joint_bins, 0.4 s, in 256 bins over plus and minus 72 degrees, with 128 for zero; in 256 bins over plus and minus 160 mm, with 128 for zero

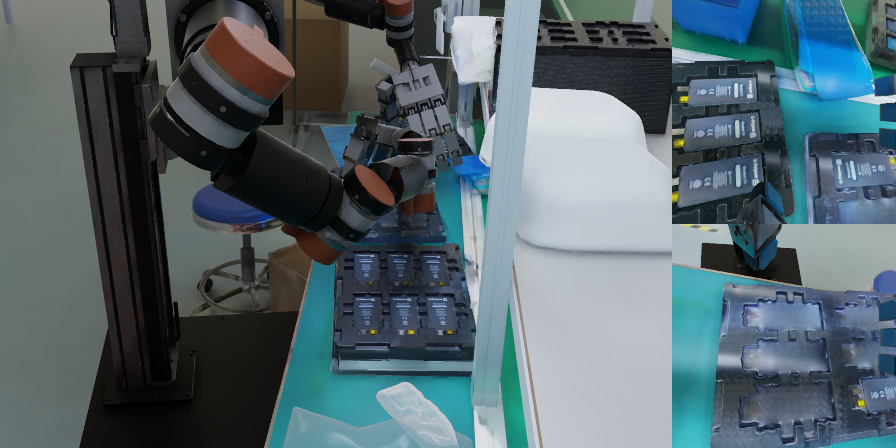R joints 141 -106 6 41 -47 28 -76, 321 66 87, -32 -20 -93, -54 -76 35, 137, tips -101 -34 150, -160 -196 130, -132 -216 127, -102 -232 126. L joints -141 -47 -25 82 47 51 101, 480 306 72, 27 24 -93, 53 -85 -7, 139, tips -106 38 147, -153 199 130, -125 218 129, -91 228 130. Torso joints 510. Base. Camera 113 -1582 872, 8 88 -47, 100 -9 0

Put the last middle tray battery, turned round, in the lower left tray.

128 124 129 121 131 131 124 250 128 128 128 128 128 128 128 128 128 128 128 128 128 126 125 122 128 136 131 249 128 128 128 128 128 128 128 128 128 128 128 128 128 128 128 128
